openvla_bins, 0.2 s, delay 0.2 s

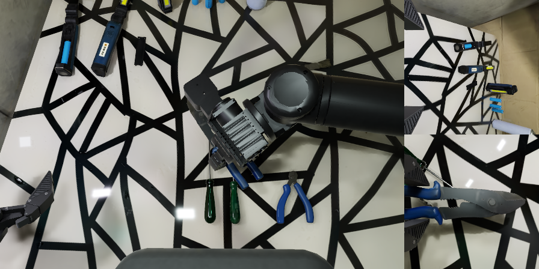R 66 42 804, 1 24 97, 81 -57 13, 54. L -329 51 687, 22 -63 74, 96 26 -7, 108. Camera 846, -1 -25 -97

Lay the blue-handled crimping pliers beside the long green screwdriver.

107 139 127 129 134 156 29 128 128 128 128 128 128 255
